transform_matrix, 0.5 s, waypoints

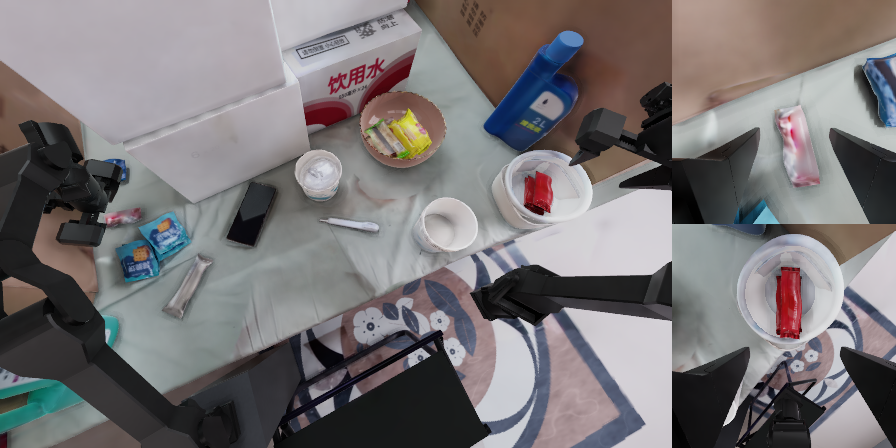R 154 -506 205, 5 -6 -100, -79 -62 -1, 85. L 519 448 50, 17 43 -89, 93 -37 0, 64. Camera 117 20 594, 30 -12 -95, -37 -93 0
right matrix: 0.614 -0.787 0.052 0.154 -0.785 -0.617 -0.058 -0.506 0.078 -0.005 -0.997 0.205; gripper: 0.085
left matrix: 0.328 0.930 0.168 0.519 0.822 -0.369 0.434 0.448 0.465 -0.004 -0.885 0.050; gripper: 0.064

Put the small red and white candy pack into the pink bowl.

right matrix: 0.614 -0.788 0.053 0.154 -0.786 -0.616 -0.061 -0.507 0.080 -0.004 -0.997 0.205; gripper: 0.086
left matrix: 0.373 0.916 0.145 0.519 0.812 -0.398 0.426 0.456 0.448 -0.041 -0.893 0.012; gripper: 0.053
